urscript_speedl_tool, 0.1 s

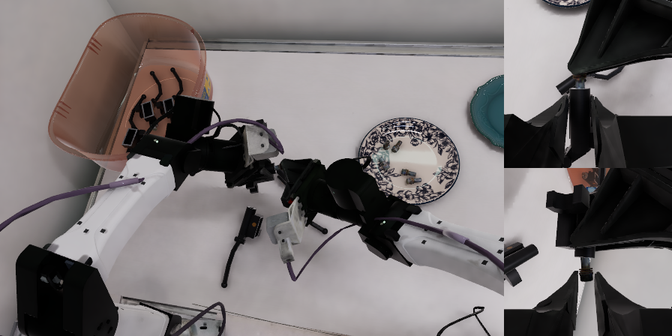R -50 701 315, -81 36 46, -20 -91 36, 15. L -88 703 323, 80 59 12, 10 7 -99, 22. Camera 876, -15 90 42, 99 16 0

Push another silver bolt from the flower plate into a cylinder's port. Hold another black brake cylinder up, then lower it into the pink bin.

speedl(in_tool([0.028, 0.004, 0.025, 0.01, 0.07, -0.04]), a=5) # right
rq_move(255) # right
speedl(in_tool([0.016, 0.001, 0.007, -0.04, 0.05, 0.05]), a=5) # left
rq_move(255) # left
